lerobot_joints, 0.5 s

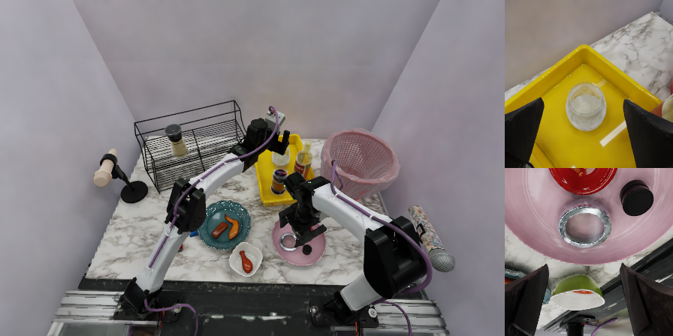R joints 27 91 65 -64 0 85, 220 -152 85, -2 -1 -100, -85 -52 2, 79. L joints -35 145 135 -1 0 0, 587 -115 194, 79 -58 -22, -59 -81 1, 87. Camera -104 -24 846, 63 1 -78, 2 -100 0
{"right_j1.pos": 26.7, "right_j2.pos": 90.9, "right_j3.pos": 64.9, "right_j4.pos": -64.4, "right_j5.pos": 0.3, "right_j6.pos": 85.2, "right_grip.pos": 90, "left_j1.pos": -35.3, "left_j2.pos": 145.5, "left_j3.pos": 134.6, "left_j4.pos": -1.4, "left_j5.pos": 0.5, "left_j6.pos": -0.3, "left_grip.pos": 99}

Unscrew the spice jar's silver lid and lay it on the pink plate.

{"done": true}
